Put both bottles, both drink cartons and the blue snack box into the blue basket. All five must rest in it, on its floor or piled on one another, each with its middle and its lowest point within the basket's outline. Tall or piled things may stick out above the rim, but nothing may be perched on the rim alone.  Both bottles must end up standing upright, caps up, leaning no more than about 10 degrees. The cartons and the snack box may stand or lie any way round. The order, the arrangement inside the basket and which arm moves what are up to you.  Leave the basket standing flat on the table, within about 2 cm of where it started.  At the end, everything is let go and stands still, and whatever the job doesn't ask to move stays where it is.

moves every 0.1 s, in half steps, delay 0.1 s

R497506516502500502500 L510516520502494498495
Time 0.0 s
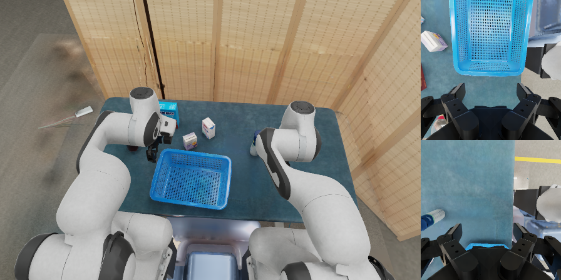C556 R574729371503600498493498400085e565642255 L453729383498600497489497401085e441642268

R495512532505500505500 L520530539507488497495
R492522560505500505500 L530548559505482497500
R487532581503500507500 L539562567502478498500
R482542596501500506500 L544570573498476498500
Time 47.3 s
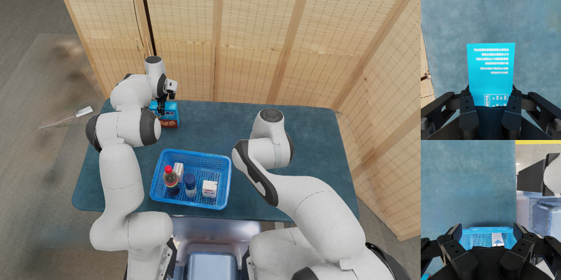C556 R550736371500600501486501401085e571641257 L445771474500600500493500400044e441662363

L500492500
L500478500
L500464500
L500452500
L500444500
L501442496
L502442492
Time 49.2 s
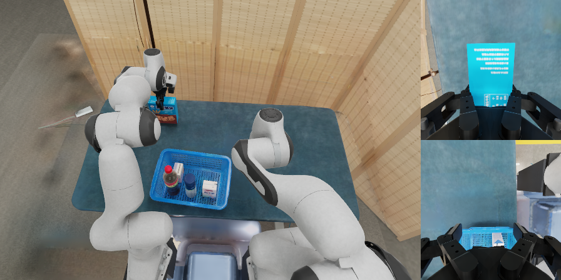C556 R550736372500600501486501401085e570641258 L445761475499600500493500400044e441660362

L502488488
L500502490
L500510492
L499510496
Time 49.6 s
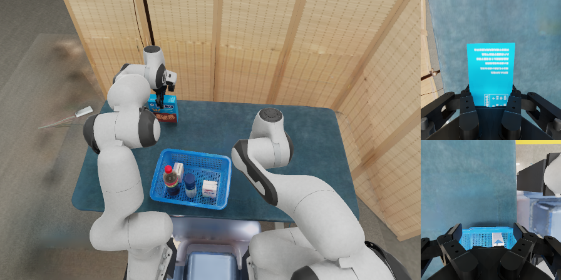C556 R550736372500600501486501401085e570641258 L445759473499600499493499400044e441658360

L500506502
L501500506
L502498509
L502498509
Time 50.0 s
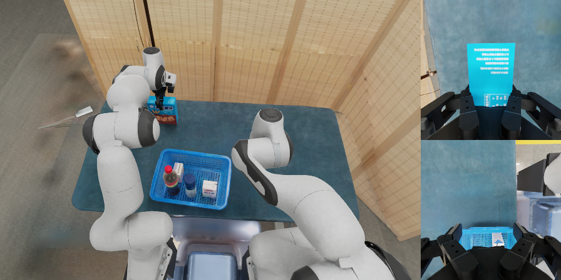C556 R550736372500600501486501401085e570641258 L445760473500600499494499400044e441658360

L503498507
L501500504
hold
hold
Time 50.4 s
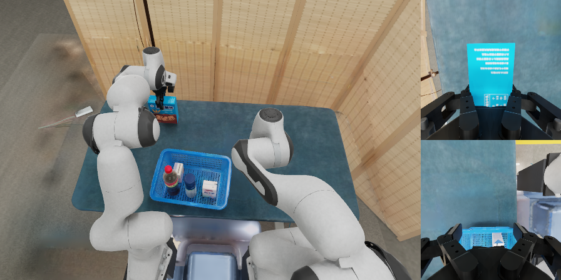C556 R550736372500600501486501401085e570641258 L445759473500600500493500400044e441658360

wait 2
L503478495
L508456489
L527436457500502500490
L547422422
L556432397
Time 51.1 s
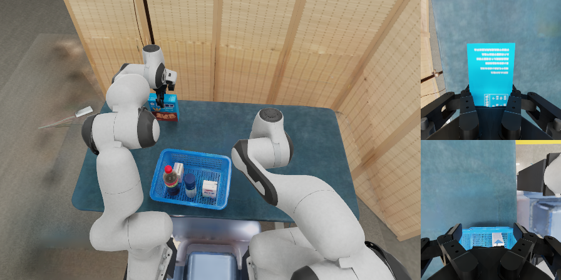C556 R550736372500600501486501401085e570641258 L448753472501600502492502400044e441655356

L557446385
L551462384495500503490
L546472387497498504490
L545478391497496504490
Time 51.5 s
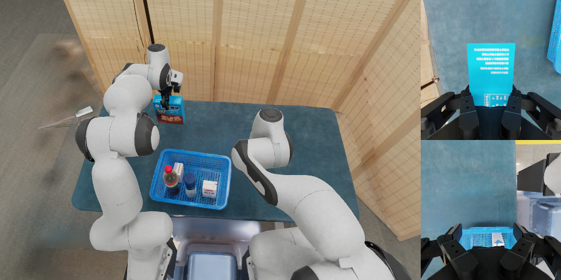C556 R550736372500600501486501401085e570641258 L457746459501600500488500401044e444646345

L546478397499494504490
L547476402501494504490
L549474404502494502490
L549474404502494502490
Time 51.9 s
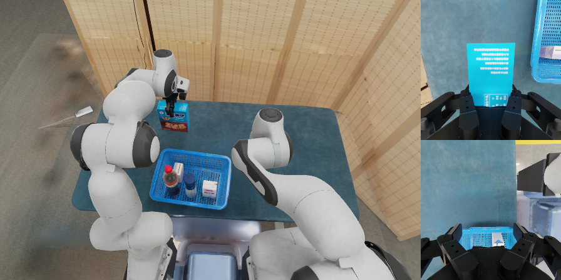C556 R550736372500600501486501401085e570641258 L464743445501600499487499401045e446641334

L548474406502494502490
L548474406504496503490
L548474408504496503490
L548472408504494503490
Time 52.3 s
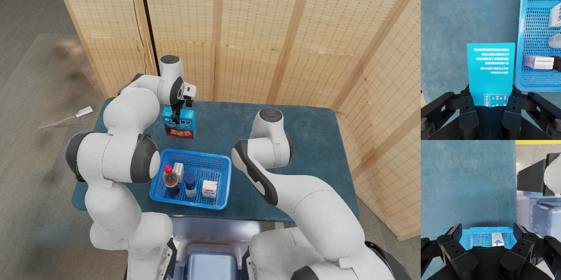C556 R550736372500600501486501401085e570641258 L472740433501600499486499401045e448637323

L548472408504494503490
L547472410504494501490
L548472408
L548470408
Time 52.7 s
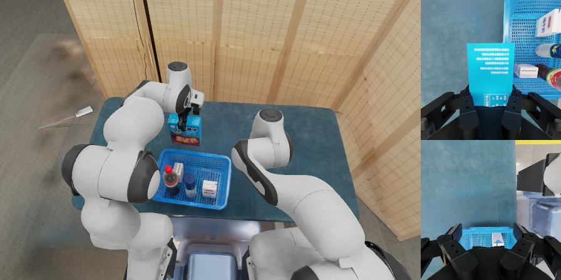C556 R550736372500600500486500401085e570641258 L480736421501600499485500401045e450635311

L546470407502496502490
L546470405
L546470405
L546472405
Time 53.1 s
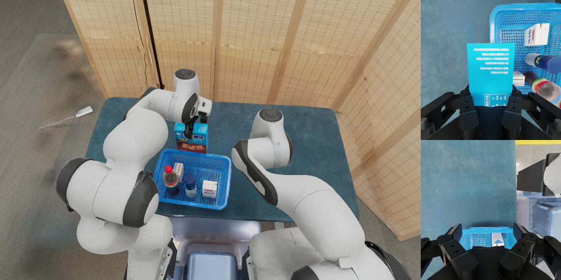C556 R550736372500600500486500401085e570641258 L488733408501600500484500401045e450634300

L546488407
L546506407500496502490
L543520413
L530546433
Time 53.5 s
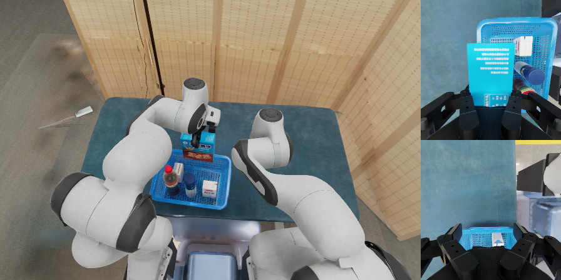C556 R550736372500600500486500401085e570641258 L495734396500600499483500401045e450635291

L522564455502494500490
L514580472502494500490
L510590484502494500490
L512594492500494500490
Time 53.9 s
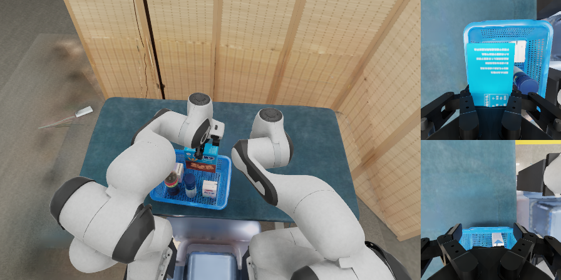C556 R550736372500600500486500401085e570641258 L497744389499600500483500401045e451635290

L515598499500494500490
L516598503
L515600505
L513586507
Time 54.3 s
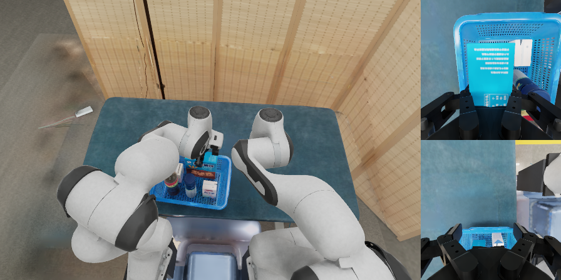C556 R550736372500600500486500401085e570641258 L497759388500600500484500401045e452635297

L511572508
L508550510
L508534512
L508520512
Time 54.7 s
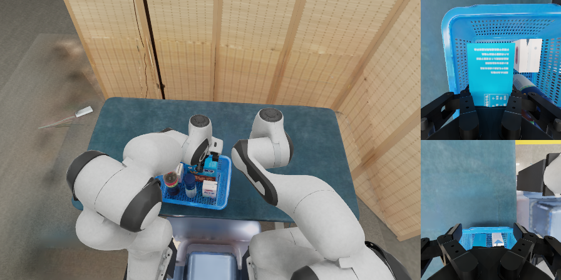C556 R550736372500600500486500401085e570641258 L497768388501600499484499401045e453635305

L508514512
L508508510502496502529
L506504509502496502529
L506504509502496502529
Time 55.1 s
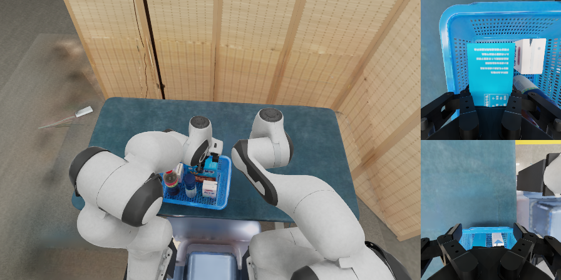C556 R550736372500600500486500401085e570641258 L497769388501600499484499401051e454635307

L506502509502496502523
L507504508502496502514
L507504508500498502507
L505504505
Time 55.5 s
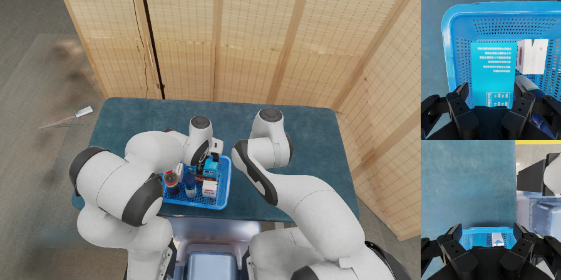C556 R550736372500600500486500401085e570641258 L498769389500600501485501401074e454635307

L504504503
L502504502
hold
hold
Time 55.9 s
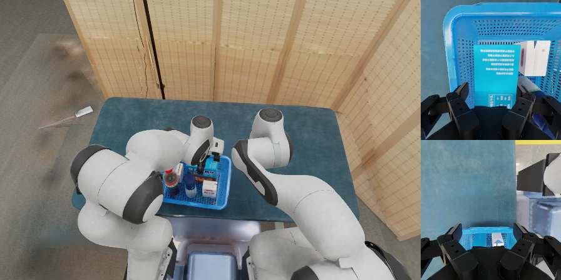C556 R550736372500600500486500401085e570641258 L498770389500600500486500401074e454635308

hold
hold
L498488498
L498476498
L498456498
